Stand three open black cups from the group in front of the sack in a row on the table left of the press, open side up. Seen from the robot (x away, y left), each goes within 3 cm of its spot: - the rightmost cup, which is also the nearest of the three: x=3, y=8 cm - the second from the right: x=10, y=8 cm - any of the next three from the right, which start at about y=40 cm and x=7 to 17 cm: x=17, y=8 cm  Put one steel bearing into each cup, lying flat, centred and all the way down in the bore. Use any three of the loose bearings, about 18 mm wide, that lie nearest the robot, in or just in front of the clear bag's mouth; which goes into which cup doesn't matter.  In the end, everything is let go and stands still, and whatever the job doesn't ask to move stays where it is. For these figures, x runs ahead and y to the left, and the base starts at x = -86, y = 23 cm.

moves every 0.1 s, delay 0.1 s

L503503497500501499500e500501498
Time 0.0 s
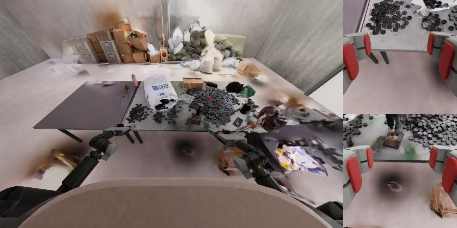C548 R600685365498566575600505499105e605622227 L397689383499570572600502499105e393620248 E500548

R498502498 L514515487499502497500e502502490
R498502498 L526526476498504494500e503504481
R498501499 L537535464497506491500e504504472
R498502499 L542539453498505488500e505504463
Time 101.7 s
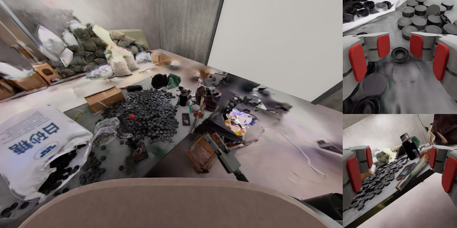C549 R577675345462490592576553537106e608626242 L341703262469556577593504535029e363585181 E500548

hold
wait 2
L500497500
L500492500
L500489499
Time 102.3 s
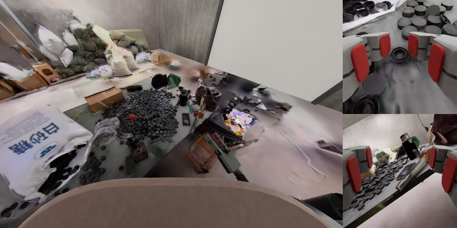C549 R577675345462490592576553537106e608626242 L341702262469556576593503536031e362585181 E500548

L500488499
L500487500
L500487500
L500486499
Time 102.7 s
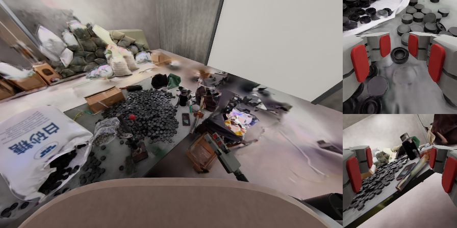C549 R577675345462490592576553537106e608626242 L341697262469557576593503536031e361580180 E500548

L500493499
L500493499
L500488500
L500486499
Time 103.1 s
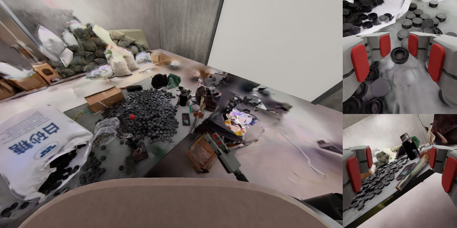C549 R577675345462490592576553537106e608626242 L341692262469557576593503536031e360575179 E500548

L500486499
L500492499
hold
hold
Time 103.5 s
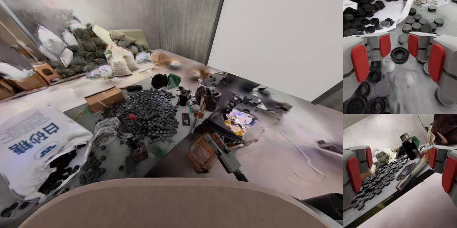C549 R577675345462490592576553537106e608626242 L341688261469557576593503536031e359571179 E500548

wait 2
L501500502e500501500
L502501508501498501500e502508500
L504503514503495502500e505518501
L509505521504494502500e508528502
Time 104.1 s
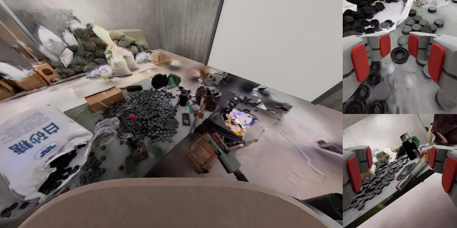C549 R577675345462490592576553537106e608626242 L342688263467556576593505537031e360574179 E500548

L514506526504493502500e511534504
L519508531504493502500e513540508
L526510535503493501500e514544513
L534510539501494499500e516546518
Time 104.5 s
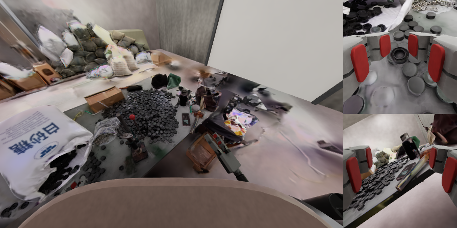C549 R577675345462490592576553537106e608626242 L348691275457550575589506546031e364588182 E500548

L543510543500496498500e517545523
L548508544499498497500e518544527
L552505544498500497500e518539529
L553501542498502497500e517535531
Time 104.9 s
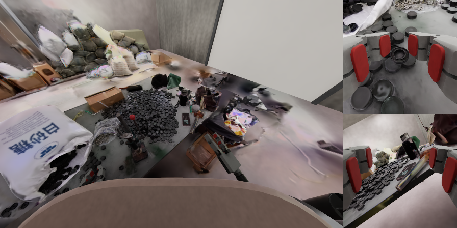C549 R577675345462490592576553537106e608626242 L367695291455553572586506550031e371606191 E500548

L551498539499504496500e514527529
L544496533499505497500e511520525
L535495525499504498500e509515520
L521496515499503498500e505509512
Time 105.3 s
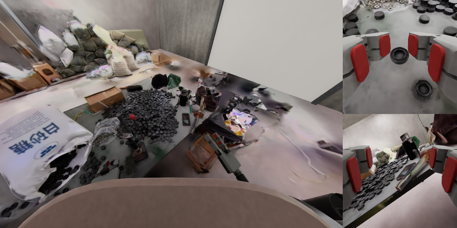C549 R577675345462490592576553537106e608626242 L387695306461556573589504545031e377617202 E500548

L508499506e501503504
hold
hold
hold
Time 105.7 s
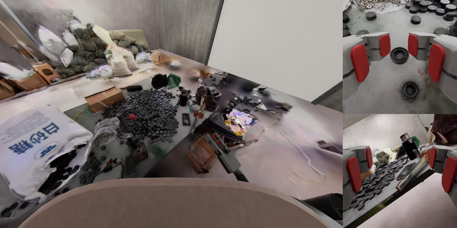C549 R577675345462490592576553537106e608626242 L390694308463558573590503544031e378619205 E500548

hold
L499505502
L498511504
L498508504
L498508504
L498512504e506502500
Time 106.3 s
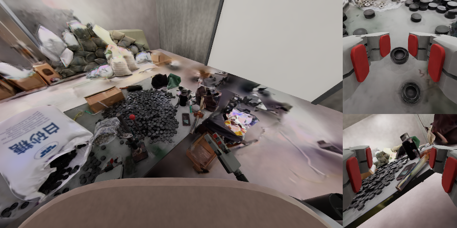C549 R577675345462490592576553537106e608626242 L390697309463558573590503543031e378619206 E500548

L498508503e506501498
L498506502
L499507502
L500506501
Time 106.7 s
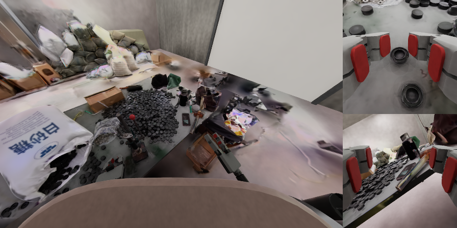C549 R577675345462490592576553537106e608626242 L389701311463558573590503543031e380620206 E500548

L500504500
L500503500500500500522
L500502500500500500522
L500501500500500500506
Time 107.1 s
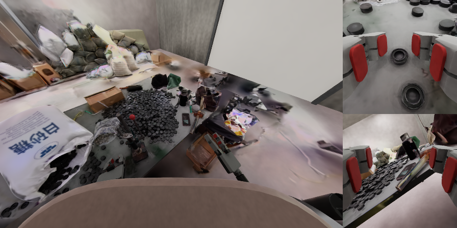C549 R577675345462490592576553537106e608626242 L389702311463558573590503543050e380620207 E500548

hold
L500500500
hold
L500497500
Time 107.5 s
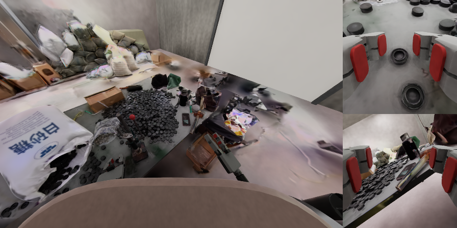C549 R577675345462490592576553537106e608626242 L389702311463558573590503543053e380620207 E500548

L500495500
L500491501
L500488500
L500487500
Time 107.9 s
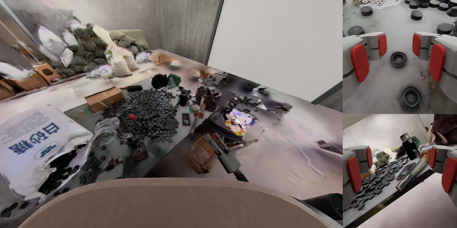C549 R577675345462490592576553537106e608626242 L389699311463557573590503543053e380620206 E500548

L500487500
L501486500
L501492499
L500493499
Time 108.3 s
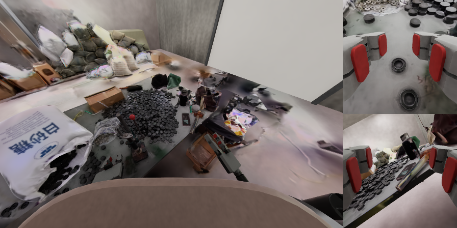C549 R577675345462490592576553537106e608626242 L389693312463557573590503543053e379619205 E500548

L500489500
L500486500
L500488499e505498491
L500495499e505499493
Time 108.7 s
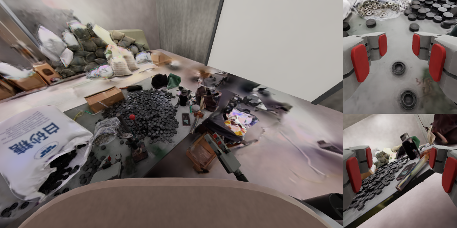C549 R577675345462490592576553537106e608626242 L389689311463557573590503543052e379618203 E500548

hold
hold
hold
hold
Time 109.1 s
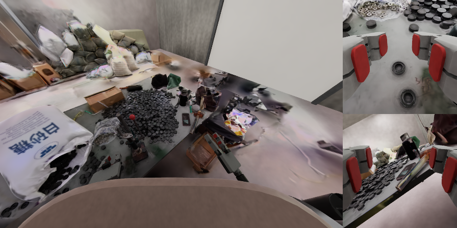C549 R577675345462490592576553537106e608626242 L389688311463558573590503543052e379618202 E500548

hold
hold
hold
hold
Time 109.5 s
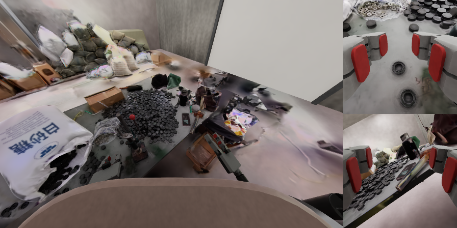C549 R577675345462490592576553537106e608626242 L389688311463558573590503543052e379618202 E500548

hold
hold
hold
hold
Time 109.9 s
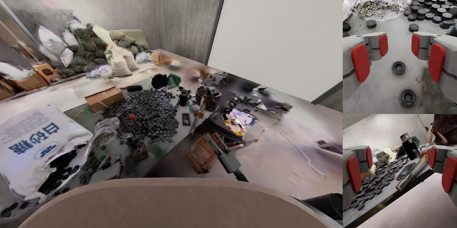C549 R577675345462490592576553537106e608626242 L389688311463558573590503543051e379618202 E500548

hold
L498501499501499500500e501500499
L490503496501498501500e500497495
L479505492502497501500e496493491
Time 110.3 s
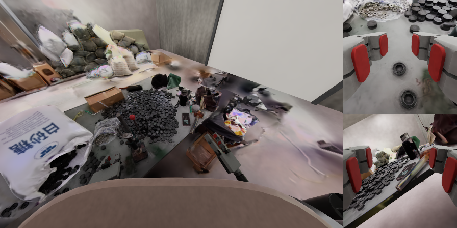C549 R577675345462490592576553537106e608626242 L388688311462557573590503544050e379617201 E500548

L469506486503496501500e493489486
L462508480503496502500e492486483
L457509476503495503500e491483482
L454509473503496503500e491480481
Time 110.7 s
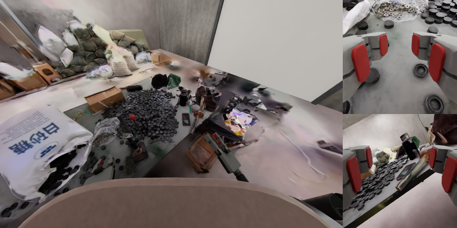C549 R577675345462490592576553537106e608626242 L374691304456553573586502550050e376612195 E500548

L453508470503498502500e489475479
L450508464502499502500e488472479
L452507462e488471481
L453506461e489470483
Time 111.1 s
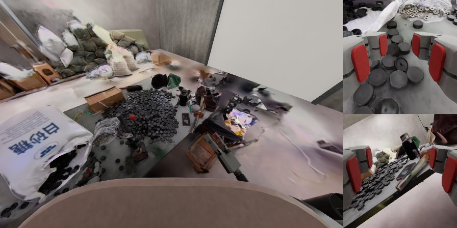C549 R577675345462490592576553537106e608626242 L354694291453548574584501553050e372601186 E500548

L455506460498501500500e490470485
L457505459497502499500e490468486
L459503460496501499500e491470489
L462502462495501499500e492473492
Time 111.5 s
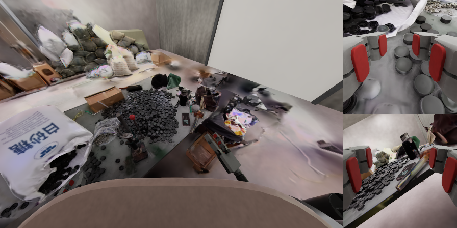C549 R577675345462490592576553537106e608626242 L335696275454551573585501552051e367589180 E500548

L468500467495501499500e494477494
L473499472495501499500e495481495
L480499479497500499500e497486497
L488499488e498494499
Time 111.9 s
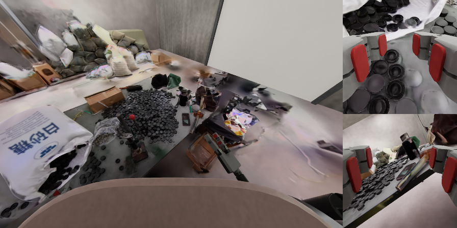C549 R577675345462490592576553537106e608626242 L322696262456556570586502552051e365579178 E500548

L495500495e499498500
hold
hold
hold
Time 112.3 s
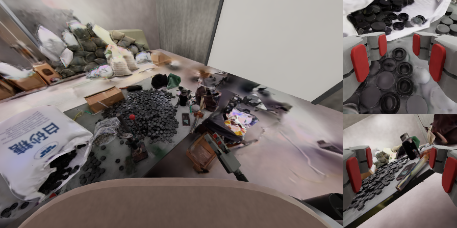C549 R577675345462490592576553537106e608626242 L320696260457557570586502552052e364578178 E500548

hold
hold
hold
hold
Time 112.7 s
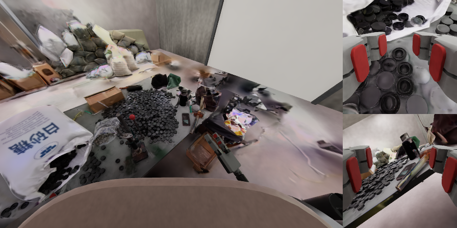C549 R577675345462490592576553537106e608626242 L320696260457557570586502552052e364578178 E500548

hold
hold
hold
hold
